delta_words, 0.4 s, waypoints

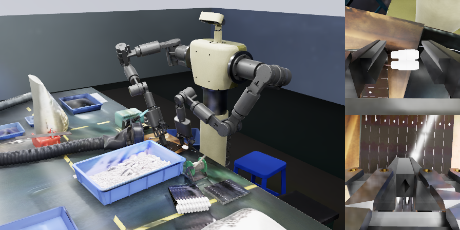R -52 846 1851, 31 92 -23, -58 -1 -81, 0. L 80 851 1825, 14 92 38, 77 14 -63, 44. Camera 878, 0 34 94, 100 0 0

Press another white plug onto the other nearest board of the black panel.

R right 0 tipaway 0 L up 15 near 1 tipaway 0 open 1
